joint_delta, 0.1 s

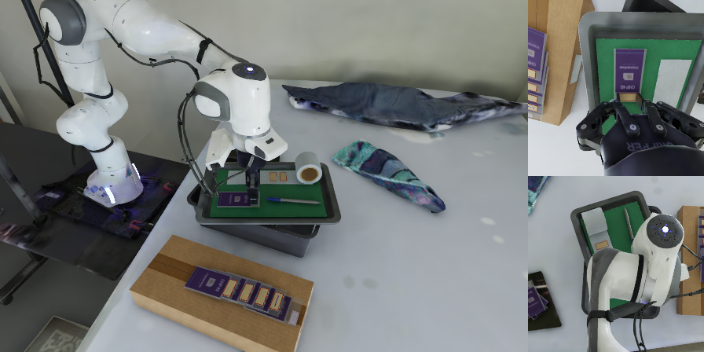R joints 2 8 -13 -112 2 121 -32, 583 -100 142, 0 0 -100, -33 95 0, 39. Camera 805 -671 714, -25 73 -64, 95 32 0

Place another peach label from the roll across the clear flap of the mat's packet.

R500505501500505505498481
